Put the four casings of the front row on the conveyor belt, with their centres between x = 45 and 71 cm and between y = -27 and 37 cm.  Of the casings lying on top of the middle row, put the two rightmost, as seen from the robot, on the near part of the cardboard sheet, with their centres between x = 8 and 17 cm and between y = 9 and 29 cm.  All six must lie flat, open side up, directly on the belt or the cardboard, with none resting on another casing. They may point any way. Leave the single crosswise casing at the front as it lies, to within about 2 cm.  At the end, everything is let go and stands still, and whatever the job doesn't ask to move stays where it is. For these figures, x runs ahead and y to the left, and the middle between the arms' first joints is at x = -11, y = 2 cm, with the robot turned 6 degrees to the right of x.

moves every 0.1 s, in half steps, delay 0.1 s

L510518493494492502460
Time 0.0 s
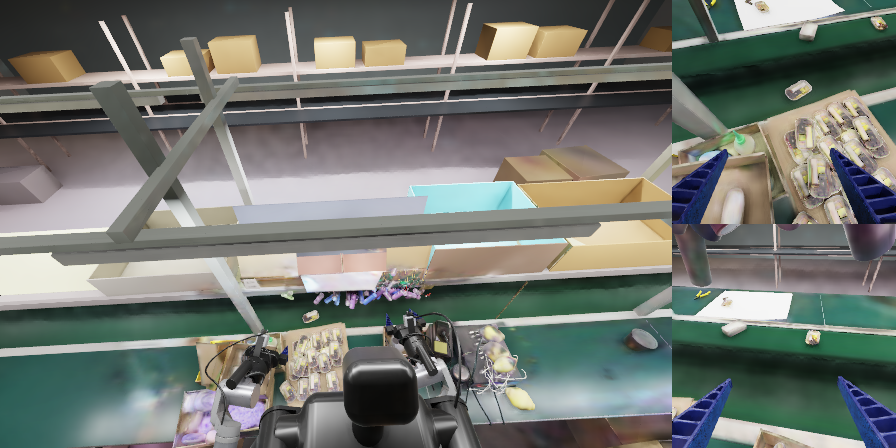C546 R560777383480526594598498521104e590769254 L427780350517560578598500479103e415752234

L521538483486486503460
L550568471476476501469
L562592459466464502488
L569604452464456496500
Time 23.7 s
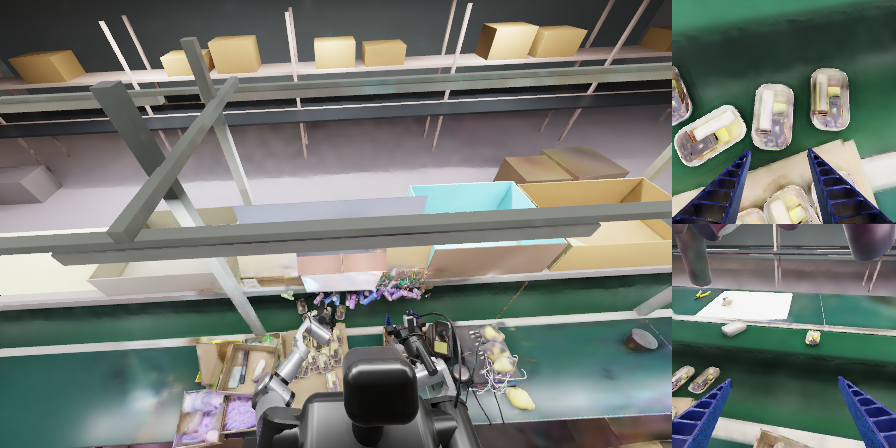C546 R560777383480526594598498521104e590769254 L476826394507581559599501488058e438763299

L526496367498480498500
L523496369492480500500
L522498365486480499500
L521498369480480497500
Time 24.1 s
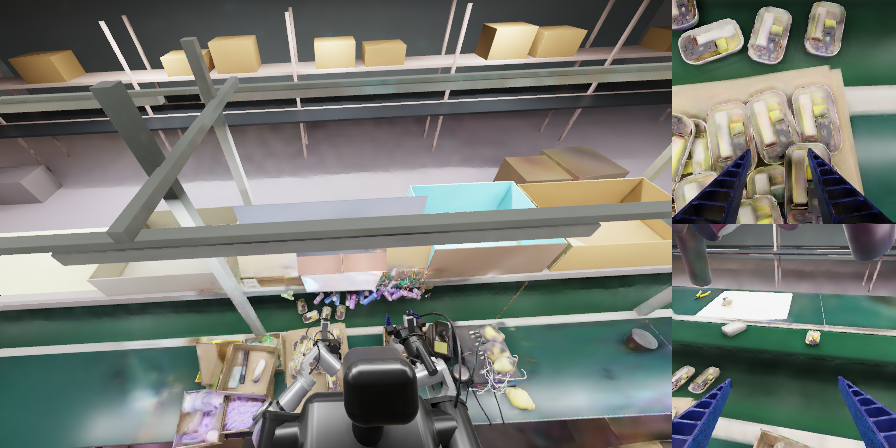C546 R560777383480526594598498521104e590769254 L479826365497583555600501504058e439771281

L522500367476478495500
L519500379478480495500
L519504385480484495500e508504456
L513510421488490497500e494500472
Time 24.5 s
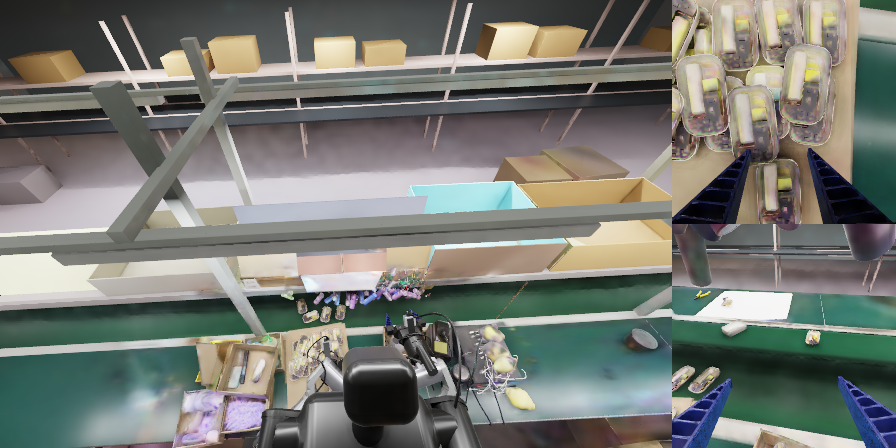C546 R560777383480526594598498521104e590769254 L483826339492591540598500519058e444774269

L507512450496496500500
L499508478
L500502494
hold
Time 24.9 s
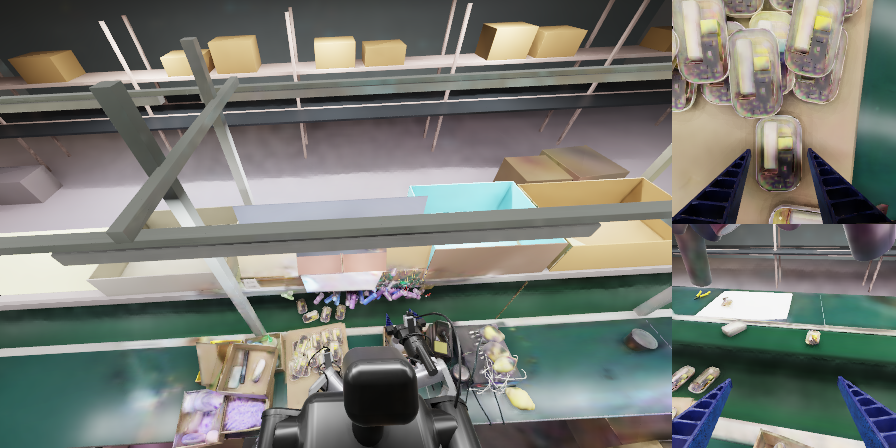C546 R560777383480526594598498521104e590769254 L485828329491593536597500523058e443774265

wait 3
L500508498500504500500
L500516496500506500500
L498524492
L498526494
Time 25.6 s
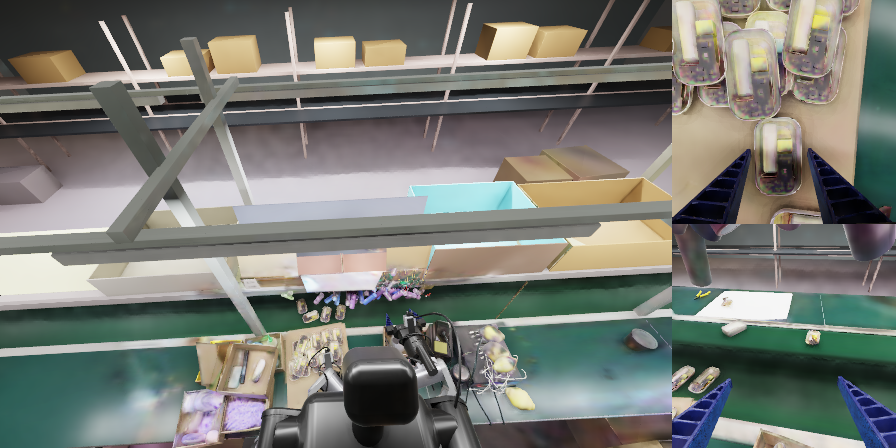C546 R560777383480526594598498521104e590769254 L485830329492593537598500521058e442774265

L498522496
L498518496
L498510496e490498507
L498504496e490498507
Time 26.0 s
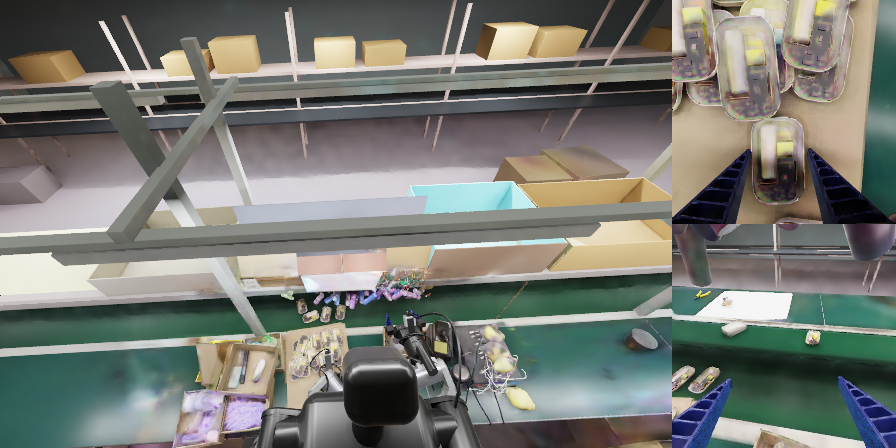C546 R560777383480526594598498521104e590769254 L485834329492593537598500520058e442774264

hold
hold
hold
L502500500500500500474
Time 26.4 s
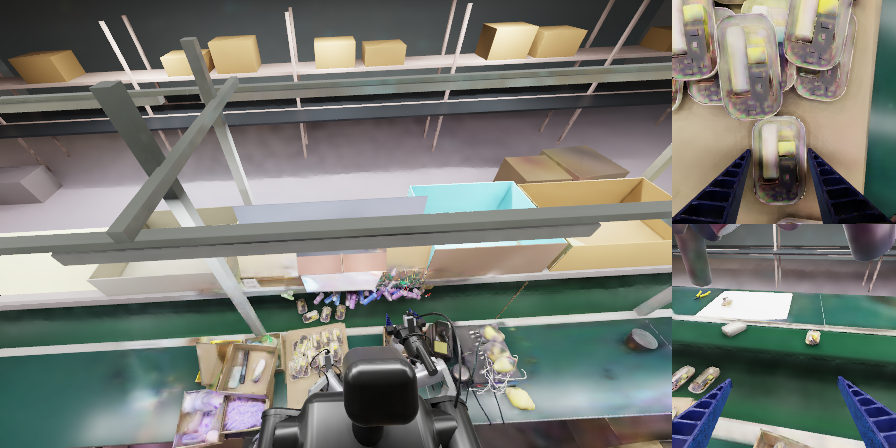C546 R560777383480526594598498521104e590769254 L485834329492593537598500520058e441774265

L502500500500500500474
L500500500500500500483
L500500500500500500483
L500500500500500500483
hold
L502482496
L503462490
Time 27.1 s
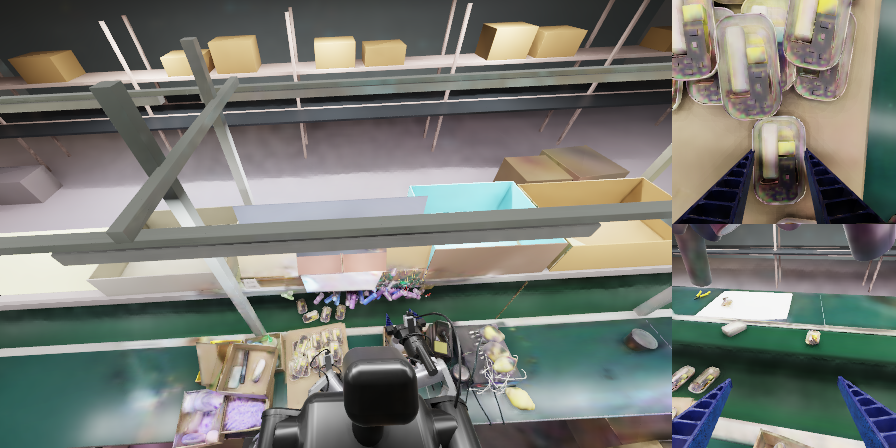C546 R560777383480526594598498521104e590769254 L484833328492593536598501520051e440774265

L488454507
L467456524
L431472554504496500490
L412486575504494500490
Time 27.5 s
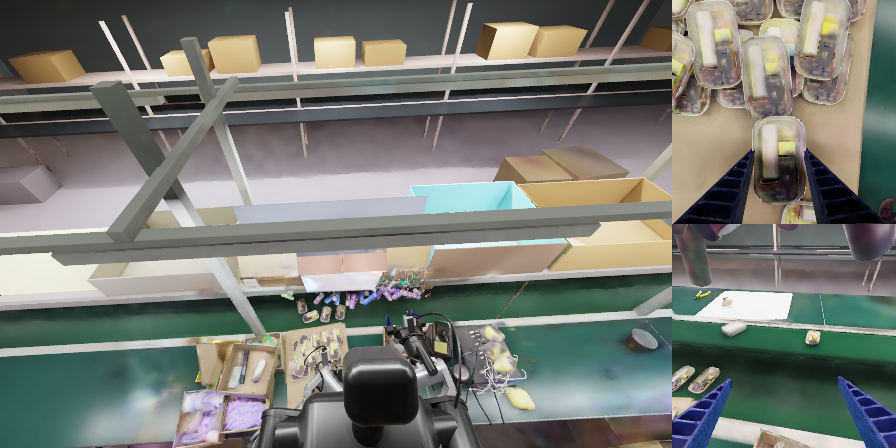C546 R560777383480526594598498521104e590769254 L480826331492593536598500520051e438773267

L405494593504492502490
L412498599504492502490
L418498606506492502490
L420498610504492502490
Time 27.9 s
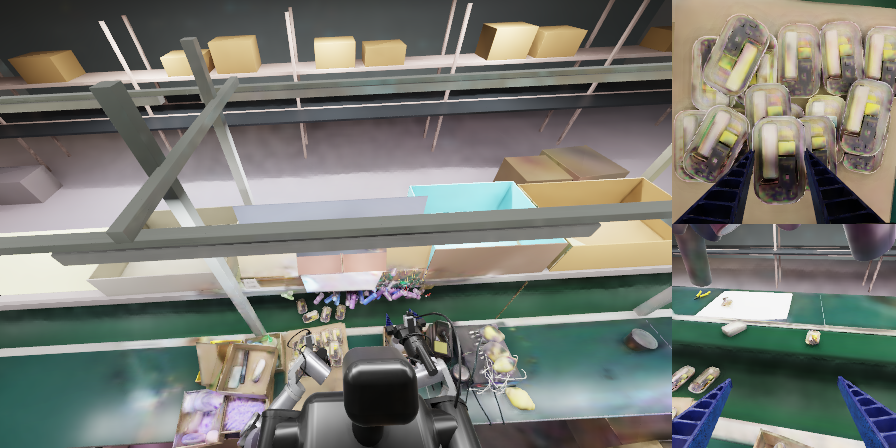C546 R560777383480526594598498521104e590769254 L463825349491592538597500525051e431770275

L426498612504492500490
L427496614504492502490
L430498612502492502490
L431498614504492502490
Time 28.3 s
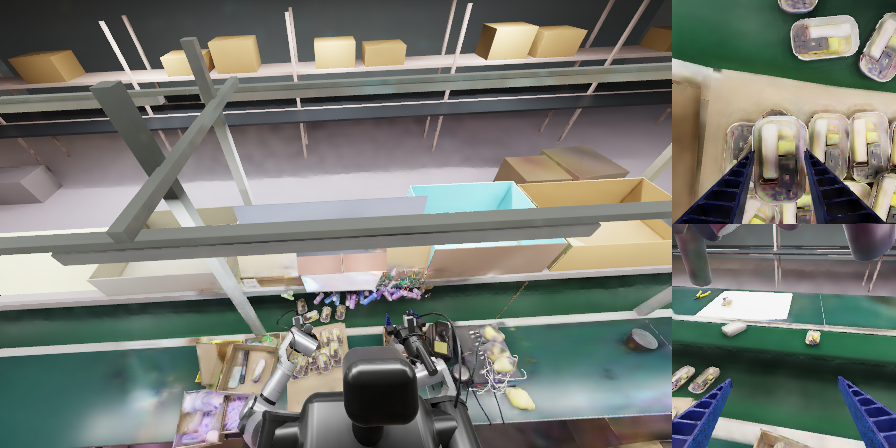C546 R560777383480526594598498521104e590769254 L448825372488591539596500529050e429765288

L432500612504492502490
L434502610502494502490
L443520589
L454540566500494500490
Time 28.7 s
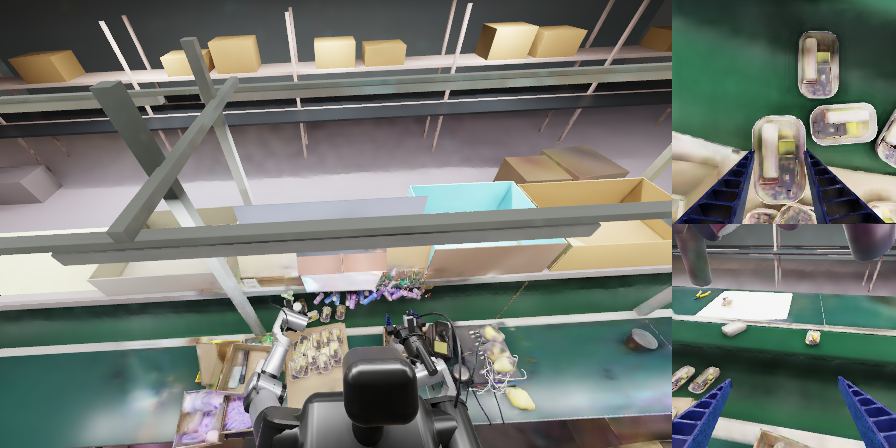C546 R560777383480526594598498521104e590769254 L435826395486590541594500533050e431757304

L474548535
L483540517
L492528508
L494518506
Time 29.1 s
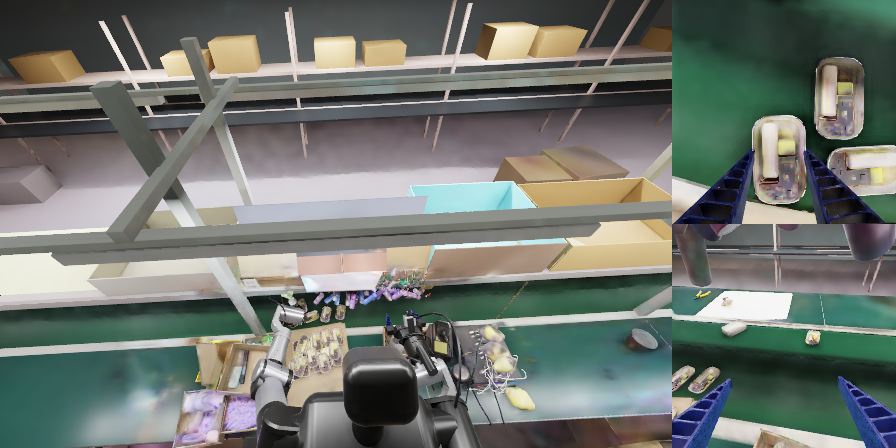C546 R560777383480526594598498521104e590769254 L430834402485590541594500535050e436752313

L498508504
hold
hold
hold
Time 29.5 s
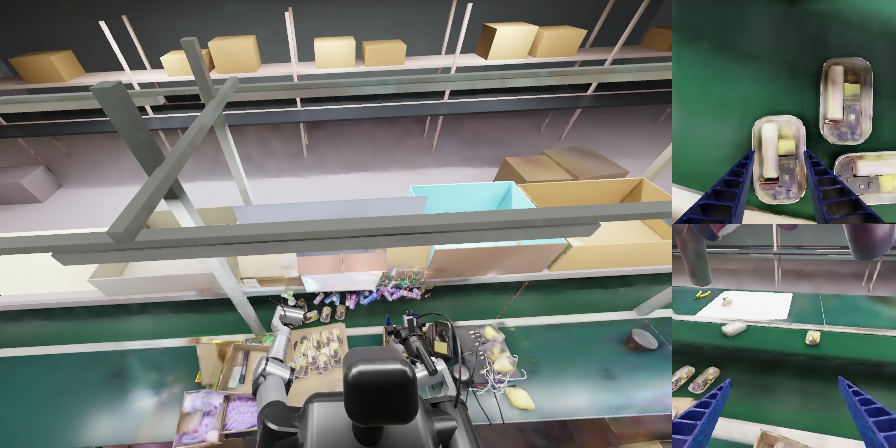C546 R560777383480526594598498521104e590769254 L429835403485590540594500535050e438751314

L502500502500502500514
L502498500500502500509
L502480496500500500506
L502464492
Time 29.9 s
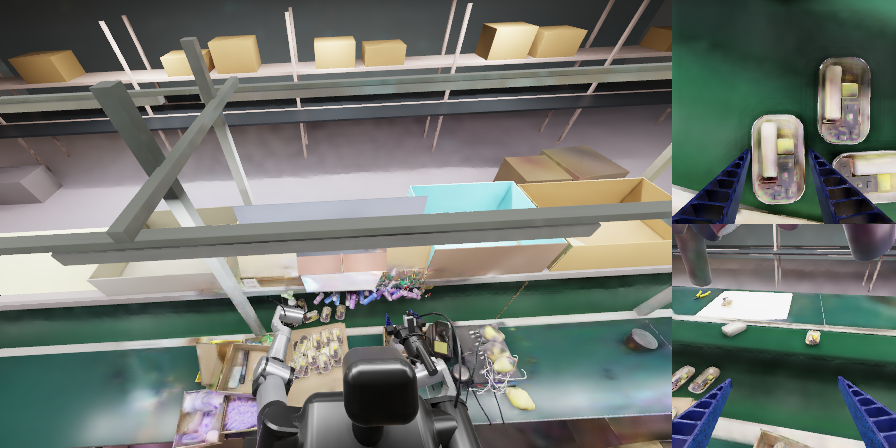C546 R560777383480526594598498521104e590769254 L430835403485590540594500535060e437752313

L513452475502504500500
L530450458500506500500
L552470429498512500500
L571486414498516498500
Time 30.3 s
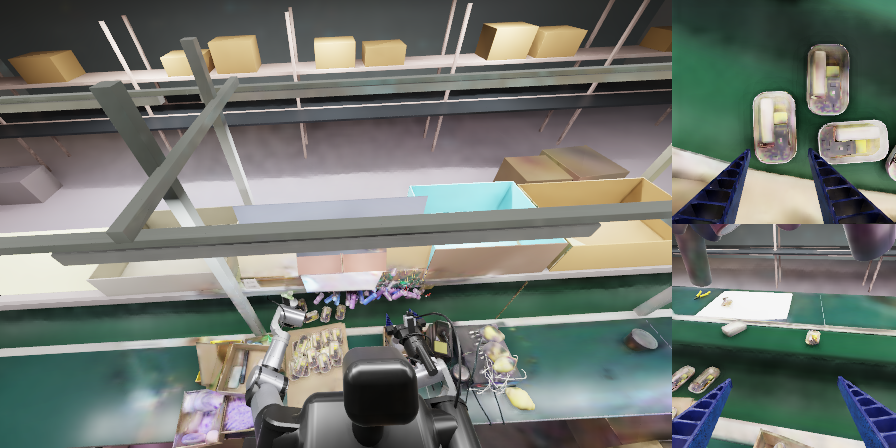C546 R560777383480526594598498521104e590769254 L435826395486591540595500532059e432756306

L578500400496518498500
L578496404496518500500
L587498411496518500500
L599498419496518498500
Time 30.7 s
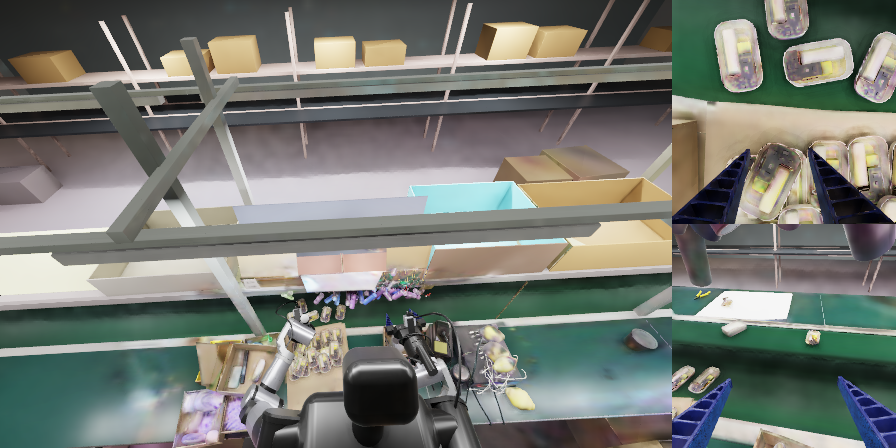C546 R560777383480526594598498521104e590769254 L450825376492592538598500521059e430763293

L610498436496518498500
L615498448496518500500
L614496466496516500500
L605496482496514500500
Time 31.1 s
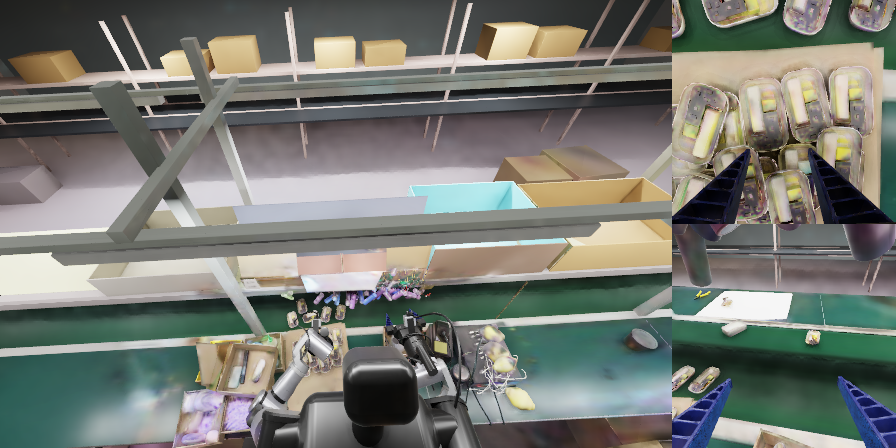C546 R560777383480526594598498521104e590769254 L473825363497593536600500509059e436767290

L572498494498510500500
L546500499
L518500501e503492518
L506498500e493492514
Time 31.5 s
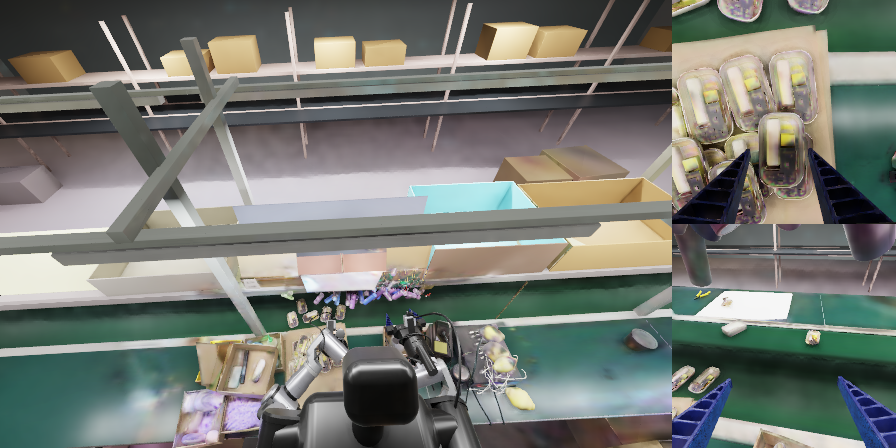C546 R560777383480526594598498521104e590769254 L487825361500594534600499503059e444768293

L494500502
hold
hold
L496508500500502500500
L496514498
